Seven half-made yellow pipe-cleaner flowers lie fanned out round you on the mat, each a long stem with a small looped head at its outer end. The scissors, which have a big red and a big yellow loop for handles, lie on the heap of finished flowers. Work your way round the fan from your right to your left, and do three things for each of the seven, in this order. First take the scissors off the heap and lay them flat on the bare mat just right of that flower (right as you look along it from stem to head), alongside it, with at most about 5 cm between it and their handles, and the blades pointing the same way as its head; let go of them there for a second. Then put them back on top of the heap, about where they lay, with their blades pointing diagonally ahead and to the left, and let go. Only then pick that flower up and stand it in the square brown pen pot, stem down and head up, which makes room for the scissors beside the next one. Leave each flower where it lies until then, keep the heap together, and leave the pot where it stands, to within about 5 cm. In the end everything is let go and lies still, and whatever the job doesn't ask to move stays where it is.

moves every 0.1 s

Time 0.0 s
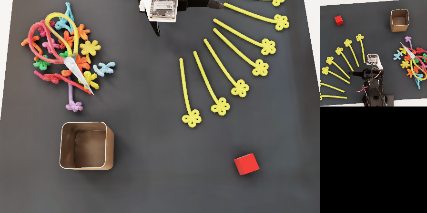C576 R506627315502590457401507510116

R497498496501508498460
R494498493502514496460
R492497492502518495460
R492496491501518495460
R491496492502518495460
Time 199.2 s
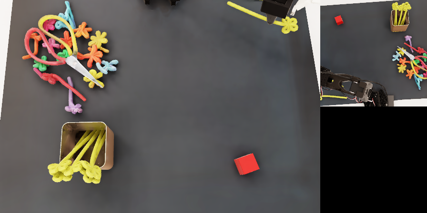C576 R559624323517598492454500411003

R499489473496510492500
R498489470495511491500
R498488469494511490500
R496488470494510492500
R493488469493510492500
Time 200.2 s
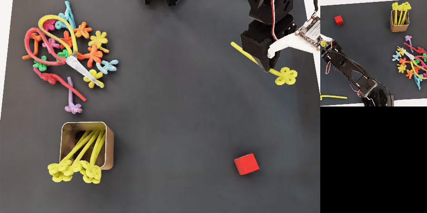C576 R551614293533587463424501435003

R484489473492510495500
R484488473492510495500
R482488474492510496500
R481489475491510496500
R480490476491509496500
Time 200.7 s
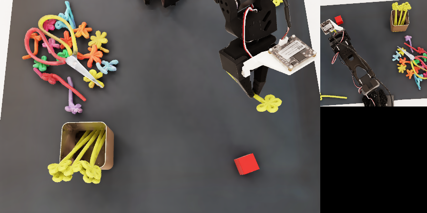C576 R542608280531578445413500450003

R479490477492509497500
R477490479492510498500
R476489479491510498500
R476490480492509498500
R475490481492509499500
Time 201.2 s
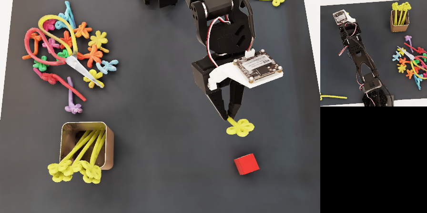C576 R530602269523567430406498467003

R474490482491509499500
R473492483492509499500
R473492485492509500500
R472491486492509500500
R471491487493509500500
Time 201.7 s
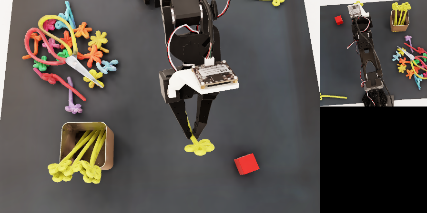C576 R516597260511556418401495484003

R471492487493509501500
R471492489492509501500
R470492490492509501500
R469492492493509502500
R469493493494509502500
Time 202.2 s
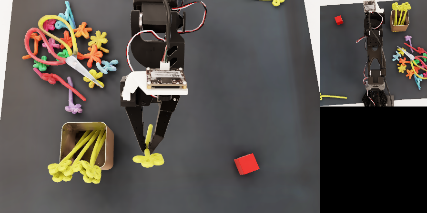C576 R501593255495544410400493501003

R468492494494509502500
R468493495494509502500
R468494497495509502500
R468495499496509502500
R468498500497509501500
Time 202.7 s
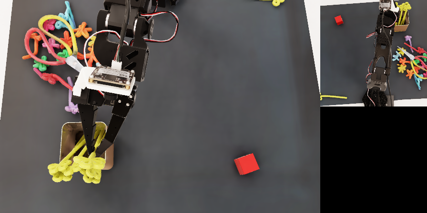C576 R484589253479536409402491519003

R468502501498509501500
R476513503498507501500
R483523504499505501500
R493533505502502500500
R498532504
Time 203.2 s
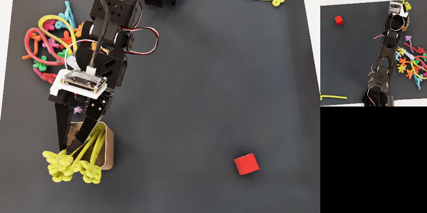C576 R475597254469531410405490529003

R501522502
R500518502503500500500
R500517502
R500519502
R500515502
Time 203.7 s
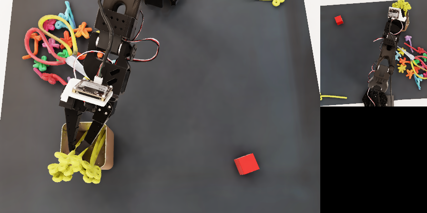C576 R475605255470533411405490529003

R500511501
R500509501
R500509501
R500509502
R500510502
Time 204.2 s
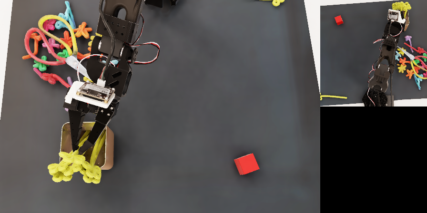C576 R475608255470533411405490528003

R499510501502500500500
R500508501
R499504501
R499503501
R500502500
R500503500
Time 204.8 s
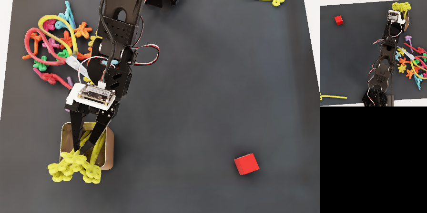C576 R475610255470534411405490528003

R500502501
hold
hold
hold
hold
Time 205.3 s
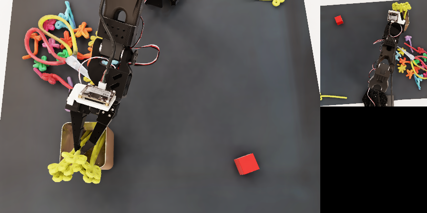C576 R475611256470535411405489528003

R500500500499500500511
R500500500500500500511
R503498508504500498508
R506496516507500497500
R507493523510502494500
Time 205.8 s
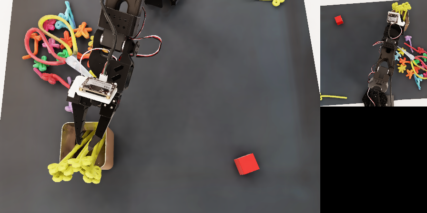C576 R476610260470542414405489528013

R509494528512503492500
R506495526510505489512
R502498522508509486512
R500500518506511486508
R499501516505511486500
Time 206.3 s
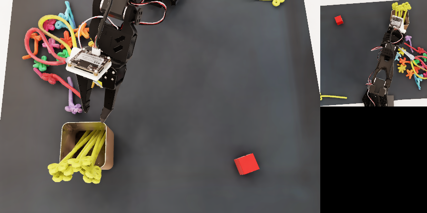C576 R477609272471561426408503538024

R497503514505512487500
R496503512504513487500
R496503510502514487500
R496504510502514487500
R496504510503514488500
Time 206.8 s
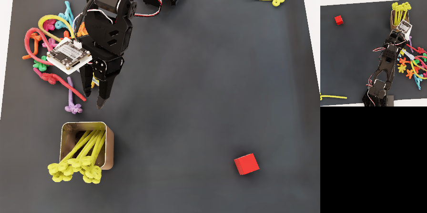C576 R476613279472575440422520560024

R496503509502514488500
R496503507501515488500
R496504508502515488500
R496503509502515489500
R496504509502515489500
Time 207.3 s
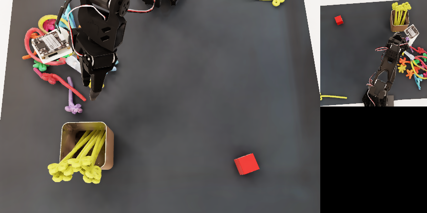C576 R474614283473581448444530577024

R496505508503515489500
R496505508503516489500
R496504508502516490500
R496505508502516490500
R497505508503517490500
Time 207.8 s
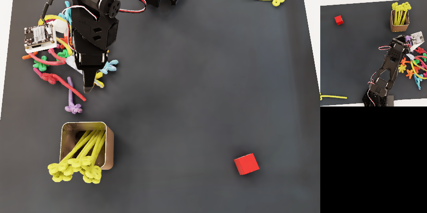C576 R471617287476589461477534591024

R497505509503516490500
R496505509503516491500
R497505508503517491500
R497505508503517491500
R497505509504517492500
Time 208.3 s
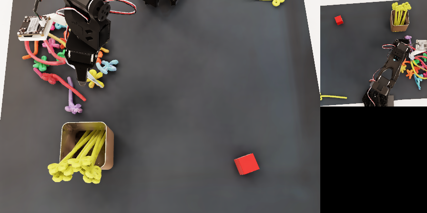C576 R469620292481594473511529595024

R498504508503517492500
R498504508503517492500
R498505508504515493500
R498505507503514494500
R499503505502511495500
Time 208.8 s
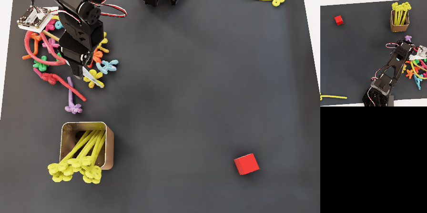C576 R468622295486598483539521590024

R499503506503511495500
R499503506503513495500
R499503506503512496500
R500501503502506498500
hold
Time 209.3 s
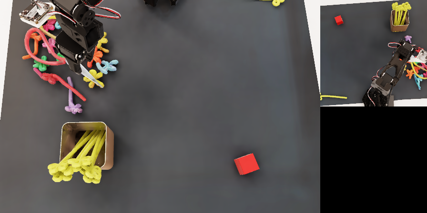C576 R468623298490599489553515584024

hold
hold
R495503503503504497500
R490507506506507495500
R488511508507509494500
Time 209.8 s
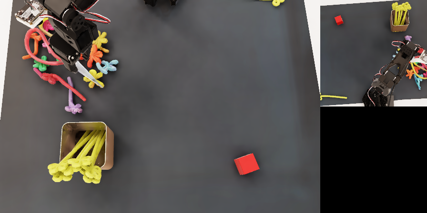C576 R465625299494600495559508581024

R489512507506508494500
R492509505504506496500
R495508503502503498500
R498509502501502498500
R498508501
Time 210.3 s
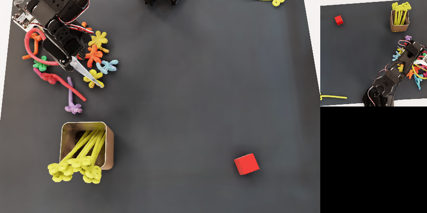C576 R462630302501600502565498576024

R498507500
R499507499
R500507499
R499505500
R499502499
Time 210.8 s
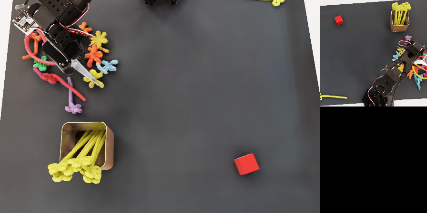C576 R461633301500600501565500576024

R498499497
R498499498500500500476
R499500499500500500476
R500500500500500500485
R501500500500500500485
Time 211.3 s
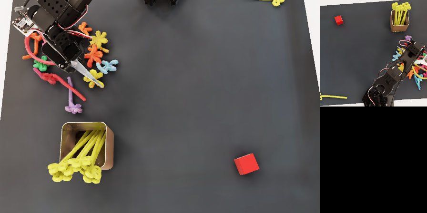C576 R461633301500600501565500576016

R501500500500500500485
R500500500
R500490499
R501481499
R505475494499498501490
R509471489497496503490
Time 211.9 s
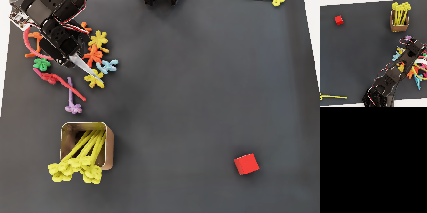C576 R463627301502600503565496576016

R520481486498495502490
R527492484498494502490
R532497486499493501490
R533498489499494501490
R532498488498494502490
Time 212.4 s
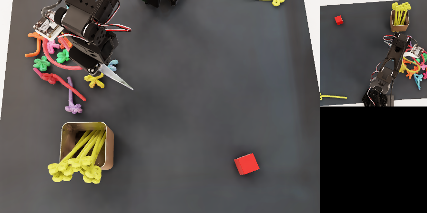C576 R477623295500600502558498582016

R532498489498494501490
R532498491498493501490
R532498491498493501490
R534498493498493501490
R534498494497493501490
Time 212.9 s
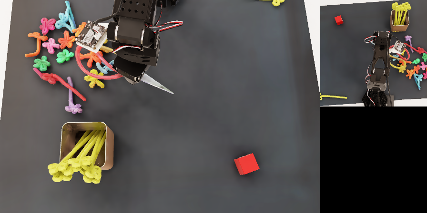C576 R494623292499600502549498587016

R533498496498493501490
R534498497498493500490
R534498499498493500490
R534498501498493500490
R534499503498494500490
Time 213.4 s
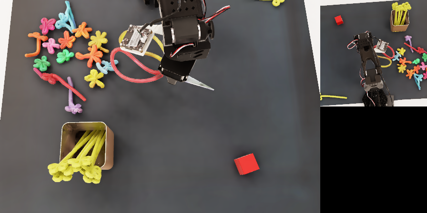C576 R512623292498600502540499592016

R534499505498493500490
R533499507498493500490
R533499509498493500490
R533500511498493500490
R532501512499493500490
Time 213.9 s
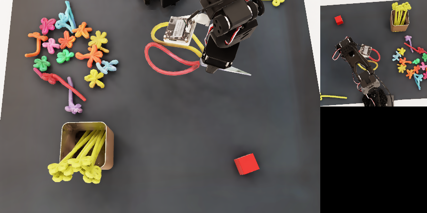C576 R528623298497600501530500595016

R531501514499493500490
R531502515499493499490
R531501516498494499490
R530502516498494499490
R530503517499493499490
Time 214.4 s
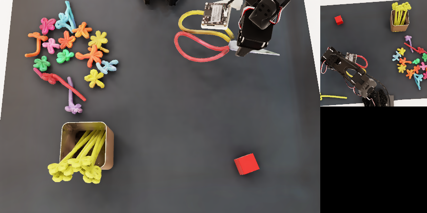C576 R542625307496600501521500598016

R530504518498494498490
R528505520499494499490
R528505520499494499490
R525506520499495499490
R520507519499496499490
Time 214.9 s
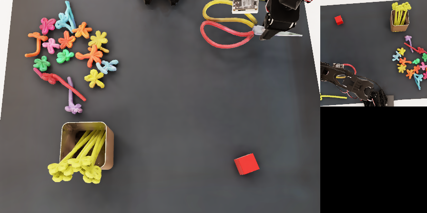C576 R555629317495600500513500599016

R515506515499496499490
R510508508499497498490
R506511504
R503511503
R503509503
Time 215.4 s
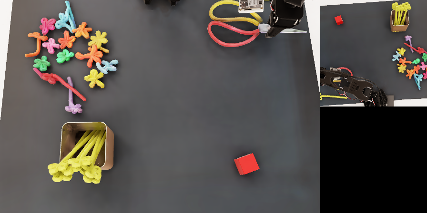C576 R559633320498600499510501599016

R503507503
R502506502
R502507502
R501507502
R501506501
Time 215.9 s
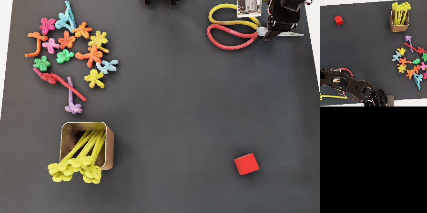C576 R559636320499600499510501599016

R501503501
R502501501
R501501502
R501501502
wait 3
R501500501500499500514
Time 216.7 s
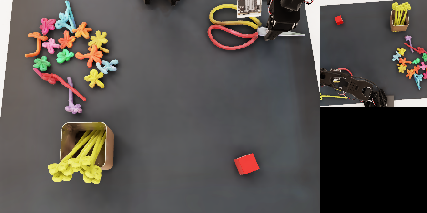C576 R559636320500600499510501599017

R501500501500499500510
R501495501500500500507
R501489499
R502485499
R502482500
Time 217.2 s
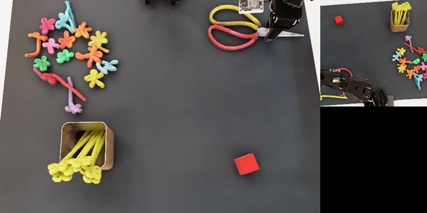C576 R559634321497600500510501600024

R502487500
R502493500
R500497500
R500498500
R500498500
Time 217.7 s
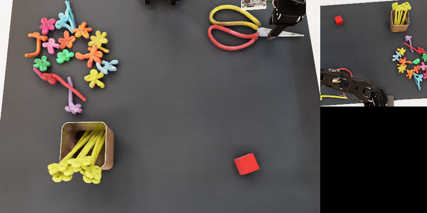C576 R560632321498600499510501600024

R500497500
R500498500
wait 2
R498504499
R497508497500499499500
R497510497
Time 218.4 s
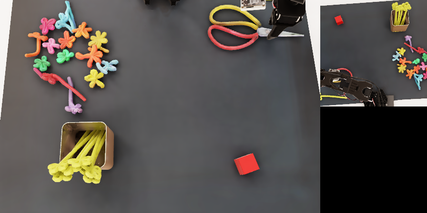C576 R560633321499600499510501600024

R498508497
R499507497
R499508497
R498509497
R497510498
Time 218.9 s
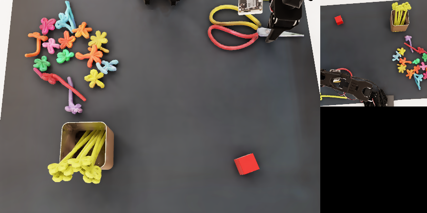C576 R560636321501600498510502599024

R498507498500499501476
R499504498500499501476
R499503498500500501485
R498503499500500501485
R497504499501500501485
R498503498
R499502499
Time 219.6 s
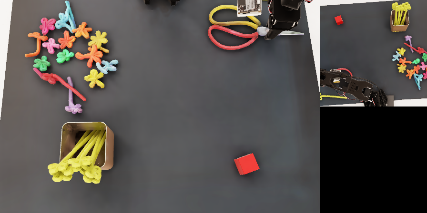C576 R560636321500600498510501600016

R499502499
R499502499
hold
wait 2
R500492501
R501483501500500499490
